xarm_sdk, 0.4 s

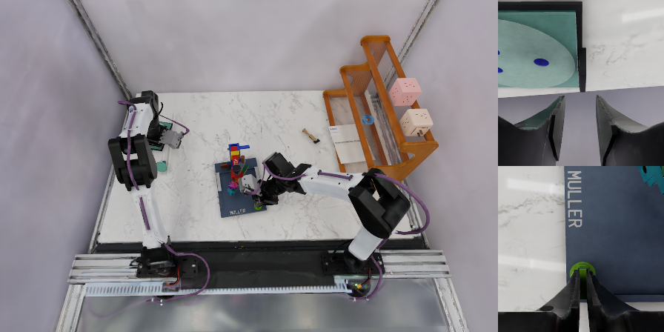R 203 5 43, -12 69 -71, 99 16 -1, 6. L 472 447 61, 5 25 -97, -98 20 0, 29. Camera -167 28 953, 50 0 -87, -1 -100 -1
right.set_servo_cartesian([203.1, 4.6, 43.2, -179.3, -44.5, 98.5])
right.set_gripper_position(54)
left.set_servo_cartesian([471.6, 447.5, 61.4, -179.8, 14.5, -101.5])
left.set_gripper_position(283)

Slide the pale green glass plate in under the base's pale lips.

right.set_servo_cartesian([202.4, 4.4, 57.0, -179.3, -44.9, 98.6])
right.set_gripper_position(0)
left.set_servo_cartesian([471.7, 447.5, 61.5, -179.7, 14.6, -101.6])
left.set_gripper_position(278)
